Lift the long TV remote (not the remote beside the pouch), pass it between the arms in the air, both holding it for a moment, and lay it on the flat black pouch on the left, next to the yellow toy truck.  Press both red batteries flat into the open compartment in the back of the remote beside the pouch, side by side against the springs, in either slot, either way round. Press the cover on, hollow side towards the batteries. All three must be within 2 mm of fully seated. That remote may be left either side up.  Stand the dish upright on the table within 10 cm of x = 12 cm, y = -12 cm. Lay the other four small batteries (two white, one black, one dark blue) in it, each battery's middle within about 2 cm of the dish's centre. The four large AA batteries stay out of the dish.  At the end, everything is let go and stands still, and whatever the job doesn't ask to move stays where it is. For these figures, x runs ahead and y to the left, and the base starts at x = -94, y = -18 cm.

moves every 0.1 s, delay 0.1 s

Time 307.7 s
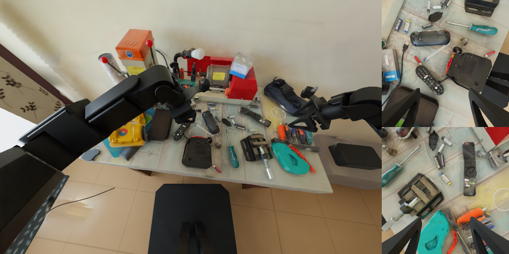C560 R601602320467591526561500579064e640554235 L500593319540591512529500404066e409570286

B523502502
B523502502
B523502503
B523502503
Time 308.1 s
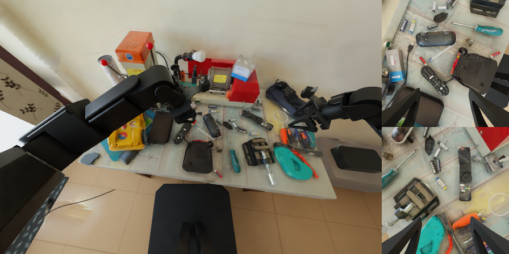C561 R601602316467591526562500579064e640554231 L500593316540591512529500404066e409570283

B523502502
B523502502
B522502502
B522502503
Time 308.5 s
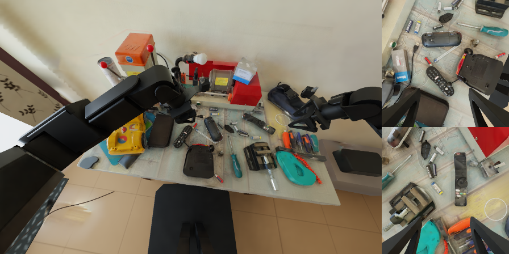C561 R602601317467591526562500579064e640553232 L501592316540591512529500404066e409569284

B522502503
B523501502
B523501502
B518501502
